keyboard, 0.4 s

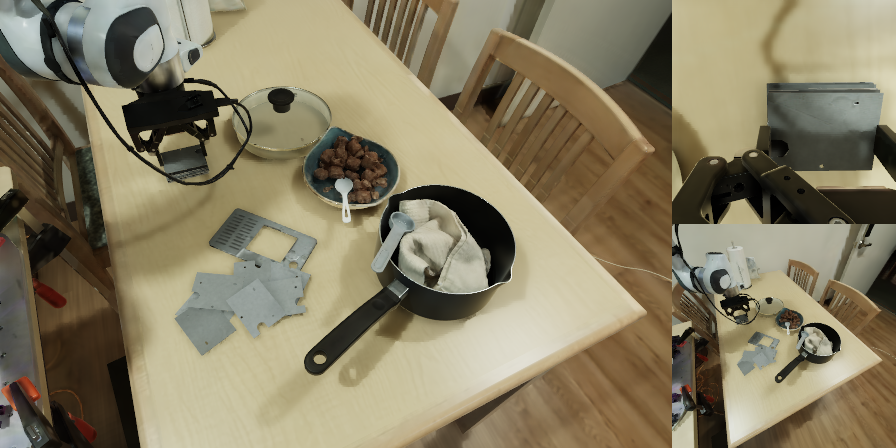R -270 561 590, 0 100 0, -93 -1 -38, 75. Camera 586, 3 79 61, 100 -4 0

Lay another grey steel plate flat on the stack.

> f1 z12
